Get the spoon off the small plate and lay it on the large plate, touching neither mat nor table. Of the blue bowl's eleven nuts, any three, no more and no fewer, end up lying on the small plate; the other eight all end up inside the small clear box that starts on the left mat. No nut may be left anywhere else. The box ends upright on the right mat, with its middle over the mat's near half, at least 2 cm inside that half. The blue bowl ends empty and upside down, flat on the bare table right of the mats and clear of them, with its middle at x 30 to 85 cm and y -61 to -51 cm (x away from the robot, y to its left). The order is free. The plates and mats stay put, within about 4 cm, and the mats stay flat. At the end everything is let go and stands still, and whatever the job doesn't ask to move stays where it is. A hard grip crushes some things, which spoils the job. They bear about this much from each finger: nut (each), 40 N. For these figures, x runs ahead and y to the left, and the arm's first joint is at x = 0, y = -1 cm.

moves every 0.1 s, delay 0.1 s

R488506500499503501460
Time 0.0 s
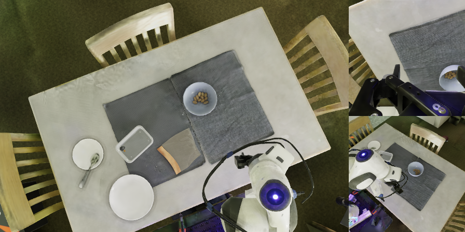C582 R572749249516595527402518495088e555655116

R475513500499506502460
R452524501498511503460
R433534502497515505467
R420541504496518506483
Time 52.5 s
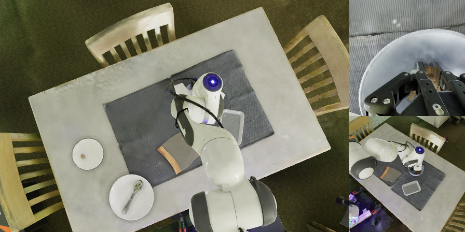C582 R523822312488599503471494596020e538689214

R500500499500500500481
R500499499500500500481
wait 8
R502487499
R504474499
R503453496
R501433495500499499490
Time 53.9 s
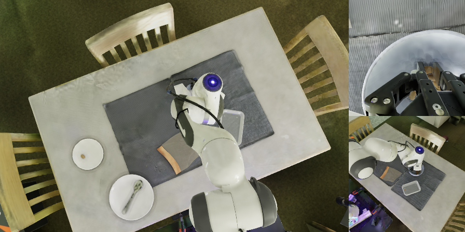C582 R523821311488599503471494596020e538687212

R490429489500498499490
R479433483500497498490
R460453473501497498490
R446471466501497498490
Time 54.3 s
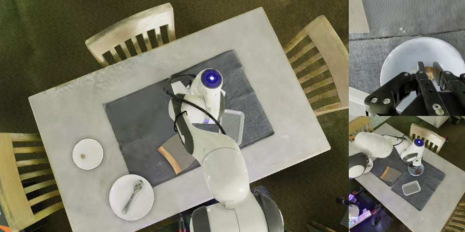C582 R518801307490599502469495595020e536677204

R434490461500497498490
R429500460501497498490
R427504463502497498490
R427505465503497499490
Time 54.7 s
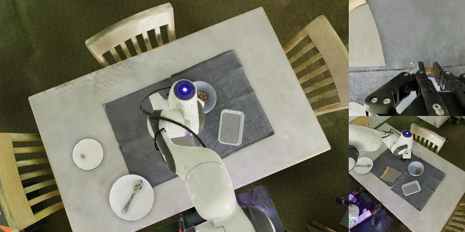C582 R499801295493600499467498594020e530673198

R426503467503497499490
R426501468503497500490
R425501468502497500490
R424502469502497500490
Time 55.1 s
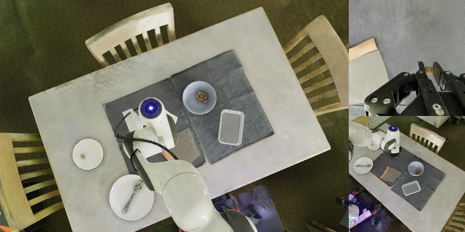C582 R476804281496600499464499593020e522672194

R423504470502497500490
R422507472502497500490
R419510474502497500490
R416511477502497500490
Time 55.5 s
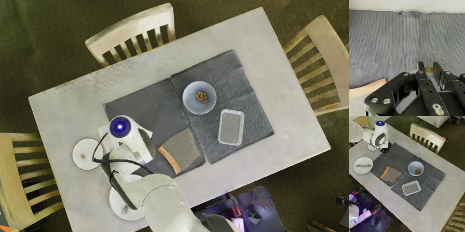C582 R455806267498600499461500592020e514673189

R414512478
R413513478501498500490
R415513478500498499490
R416512479500497499490
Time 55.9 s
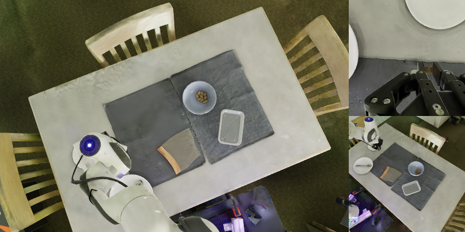C582 R432809254499600500458500591020e504678186

R425512485
R433512489
R450519498500499500490
R463525504
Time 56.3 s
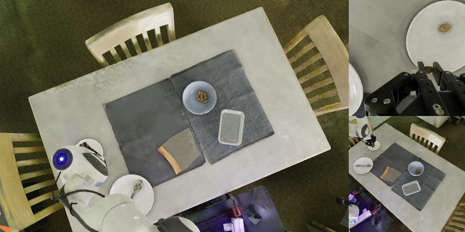C582 R413812244501600500456500590020e495686184

R475525509
R482523512
R485515512
R485508512
